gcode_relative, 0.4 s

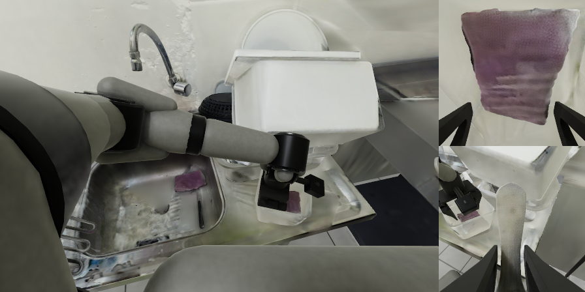R 267 -362 243, 73 61 -32, 64 -76 0, 25. L 371 -78 56, 10 -5 -99, -97 24 -11, 77. Base. Camera 62 61 576, 69 0 -73, 0 -100 0

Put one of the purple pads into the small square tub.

T1 G91 G1 X0.0 Y0.0 Z0.0 A0.0 B0.0 C0.0 S0.0
T2 G91 G1 X-3.0 Y-6.1 Z3.9 A-0.9 B0.2 C-0.5 S77.6
